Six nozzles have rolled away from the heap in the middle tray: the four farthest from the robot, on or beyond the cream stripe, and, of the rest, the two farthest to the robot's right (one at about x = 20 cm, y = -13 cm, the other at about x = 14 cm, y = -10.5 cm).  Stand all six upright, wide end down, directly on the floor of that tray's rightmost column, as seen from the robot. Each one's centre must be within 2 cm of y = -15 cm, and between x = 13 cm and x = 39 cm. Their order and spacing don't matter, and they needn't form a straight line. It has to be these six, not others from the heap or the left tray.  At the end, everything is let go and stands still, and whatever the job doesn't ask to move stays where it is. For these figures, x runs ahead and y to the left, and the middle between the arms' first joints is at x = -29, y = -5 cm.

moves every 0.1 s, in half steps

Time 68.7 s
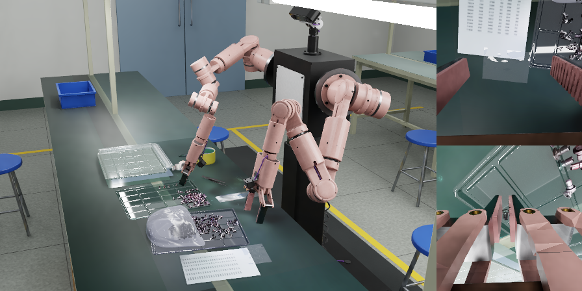C520 R468707713463593509474500403008e494620769 L529682591477597490465502594082e580654586

hold
R500504500
R500504500
R500500500
hold
R500500500
R501498501
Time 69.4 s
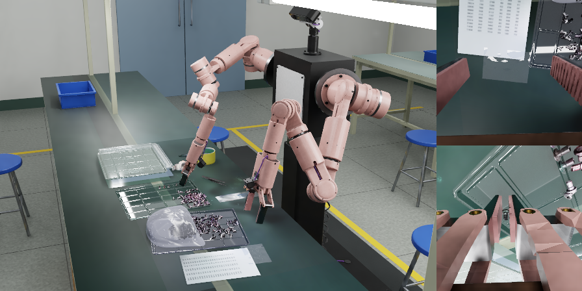C520 R468708713463593509475500403008e494620769 L529682591477597490465502594082e580654586

R501496501
hold
hold
hold
R497500500500500500514
R500500500500500500510
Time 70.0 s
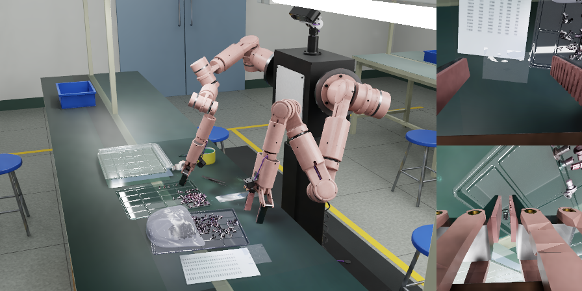C520 R468707713463593509475499403012e494620769 L529682591477597490465502594082e580654586

R500500500500500500507
hold
hold
hold
R500480500
R500462497499502499500
